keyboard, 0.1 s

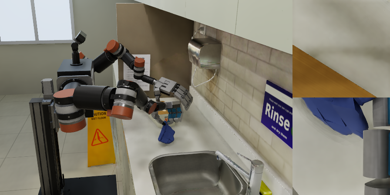R 118 734 1554, 9 97 -24, -87 -5 -50, 0, tips -100 -76 127, -86 -91 120, -50 -87 90, -26 -103 88. L 153 723 1840, 13 92 37, 99 -11 -8, 144, tips -104 36 147, -158 206 126, -126 220 127, -95 235 127. Camera 840, 0 34 94, 100 0 0

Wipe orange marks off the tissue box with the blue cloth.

R> a9 r2 s9 i2 j1
